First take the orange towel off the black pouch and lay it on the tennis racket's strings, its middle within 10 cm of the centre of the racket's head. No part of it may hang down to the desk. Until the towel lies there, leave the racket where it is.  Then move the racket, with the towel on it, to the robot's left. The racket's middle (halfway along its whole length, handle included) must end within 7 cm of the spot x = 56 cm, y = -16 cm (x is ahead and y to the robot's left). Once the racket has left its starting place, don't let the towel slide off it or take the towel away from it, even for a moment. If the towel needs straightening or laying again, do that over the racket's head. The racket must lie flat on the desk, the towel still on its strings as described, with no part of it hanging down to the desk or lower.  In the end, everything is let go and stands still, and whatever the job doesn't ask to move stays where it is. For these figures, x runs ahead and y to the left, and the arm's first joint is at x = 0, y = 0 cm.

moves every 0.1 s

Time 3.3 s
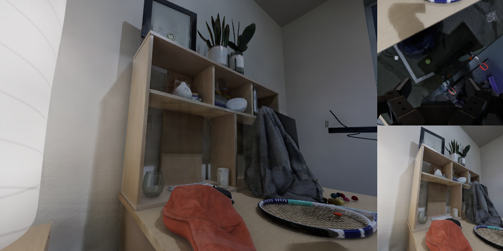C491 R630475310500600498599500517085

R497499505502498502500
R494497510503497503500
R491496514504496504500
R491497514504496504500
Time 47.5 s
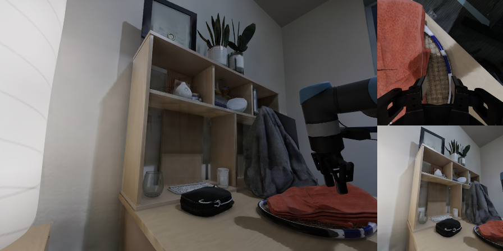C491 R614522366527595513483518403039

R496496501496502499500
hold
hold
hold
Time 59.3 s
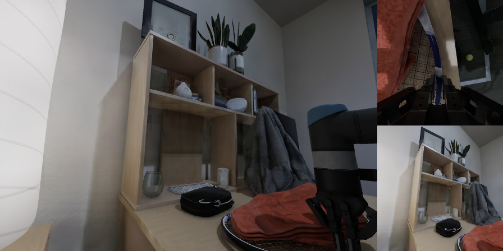C491 R589547335502600495542495410011

R500503499
R500503499
R499502499
R499502499501500500490
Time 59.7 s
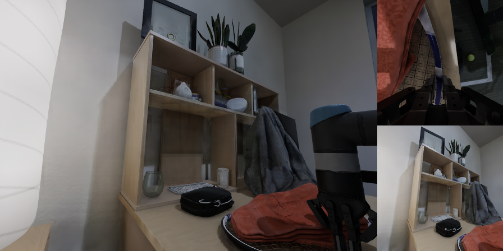C491 R589548335501600497543497410011

R499503499
R500503499502500501490
R500503499
R500503499
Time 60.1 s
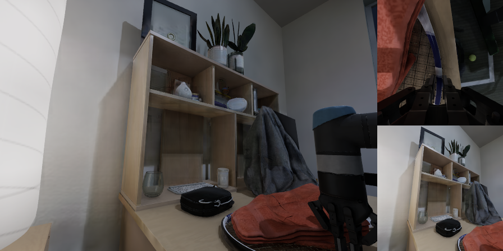C491 R589549335500600498542498409011

hold
hold
hold
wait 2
R499500499501499500521
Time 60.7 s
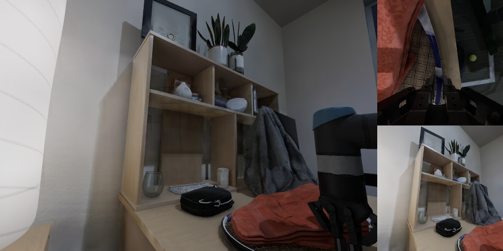C491 R589549335500600499542499409011

R499500499501500500521
R500500499500500500521
R501500500500500500512
hold
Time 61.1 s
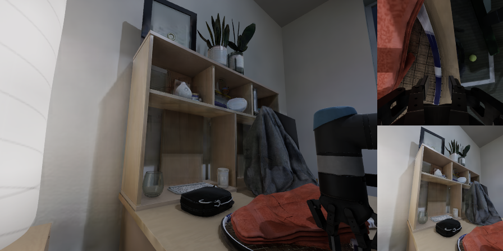C491 R589549335500600499543499410032

hold
hold
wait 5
R500494500
R500488500
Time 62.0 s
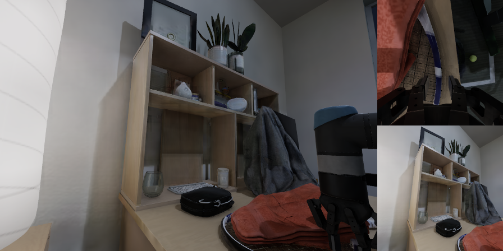C491 R589548335500600499543499410032

R499483500
R499482501
R499482501
R499482501
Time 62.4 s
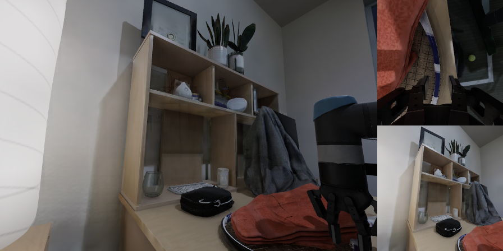C491 R589543334500600499543499410032

R498486502
R497486502
R496485502501501500500
R496482501
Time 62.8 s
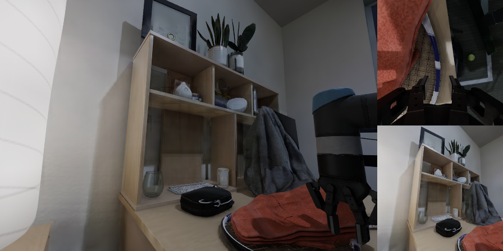C491 R589539334500600499543499410032

R496482502502502499500
R496482501
R496481502
R497486501
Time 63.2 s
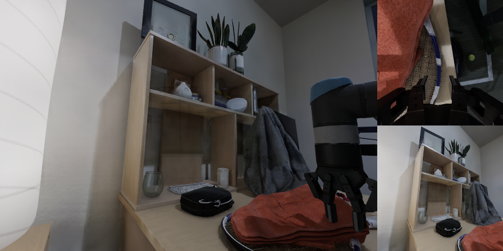C491 R588532335502600500541500409032

R495486502503502499520
R494486501504504498520
R492482501505505498519
R493482501505504498507
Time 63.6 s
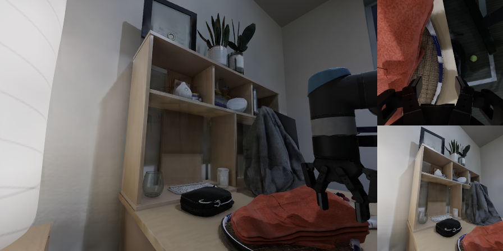C491 R587528335504600504537502407052

R493482502505504498500
R493482502505504497500
R494487501503503498500
R494487501504503498516
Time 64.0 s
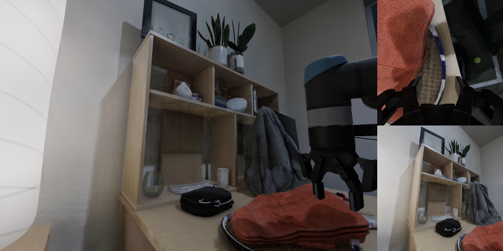C491 R585523335508599509533506406053

R494486501504503499516
R492482501505504498515
R492482501505504498500
R492482501505505497500
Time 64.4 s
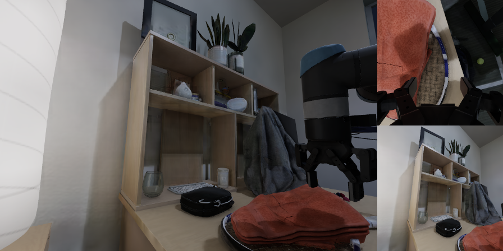C491 R583518335511598514528510405068

R492483501505504498500
R493487501503503499500
R494488501503503499517
R494486501504504498517
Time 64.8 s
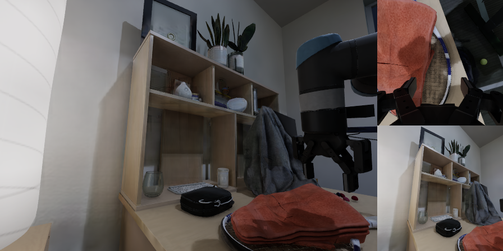C491 R581513335514597517524513404075

R492483501505504497515
R492483501505504497500
R492484501505504497500
R492485501505504497500
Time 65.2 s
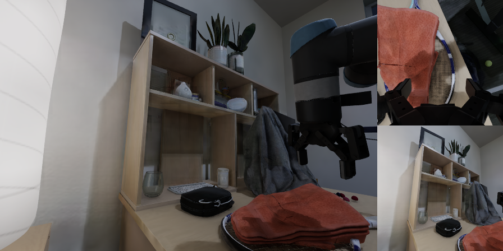C491 R579507335519596522519519404085

R494490501503503498500
R496496501
R498500500
R498501500
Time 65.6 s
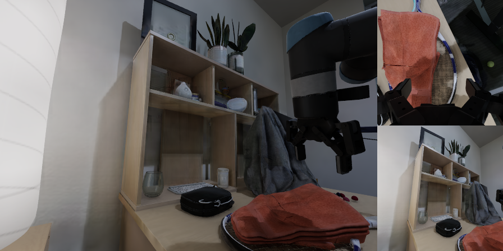C491 R578505335521595524518520404085

R498501500
R498501501
hold
hold
hold
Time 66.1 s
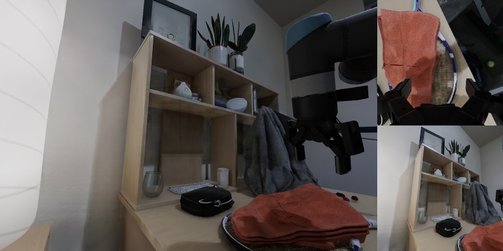C491 R578505336521595524518520404085

hold
hold
hold
hold
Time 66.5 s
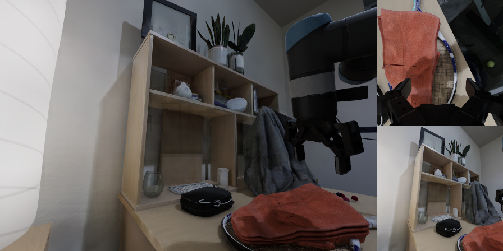C491 R578505336521595524518520404085

hold
hold
hold
hold
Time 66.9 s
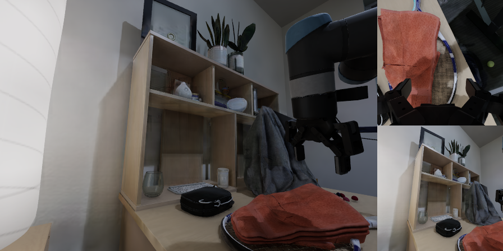C491 R578505336521595524518520404085

hold
hold
hold
